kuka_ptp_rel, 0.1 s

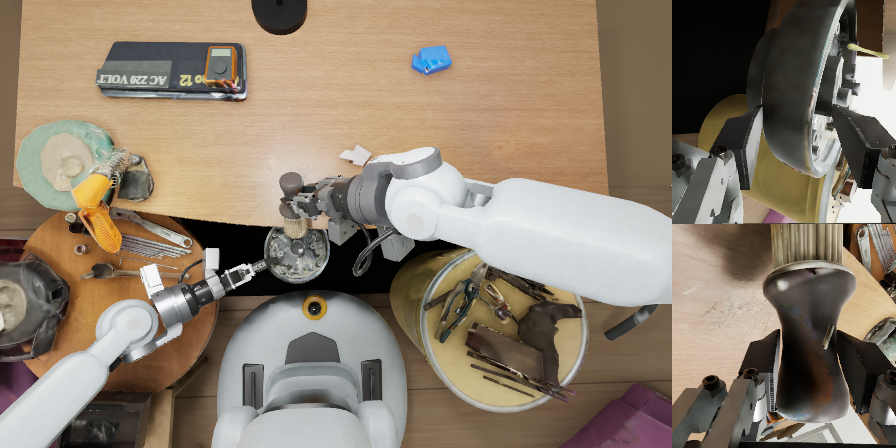R joints 15 46 -80 107 -66 23 -15, 401 28 248, 14 62 -77, -53 71 47, 37. L joints 78 -39 7 -96 -101 22 13, 273 89 108, 37 -80 -47, 20 -42 88, 47. Camera 306 -21 871, 7 -5 -100, -1 -100 5

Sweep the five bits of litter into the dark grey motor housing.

R: PTP_REL {A1 0.84, A2 -0.85, A3 0.30, A4 1.87, A5 1.19, A6 0.58, A7 -1.30}
R: GRIP(0.0)
L: GRIP(3.2)
